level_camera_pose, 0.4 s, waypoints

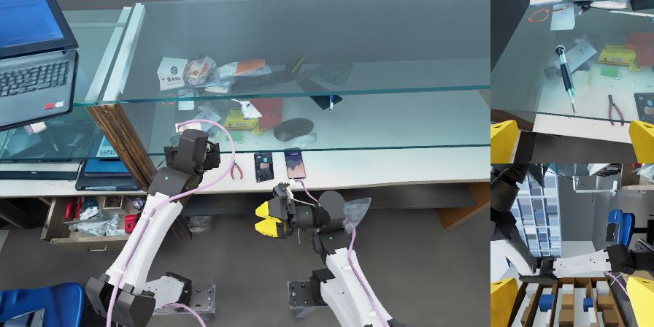R 20 708 280, -100 -1 -4, -1 100 0, 92. L -167 666 480, -14 56 82, 99 7 13, 93. Camera 956, -2 84 54, 100 3 0
R505677320400499496499600500092 L458667370486556582599507513093

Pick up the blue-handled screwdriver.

R505677320400499496499600500093 L454669382482556581598501521093
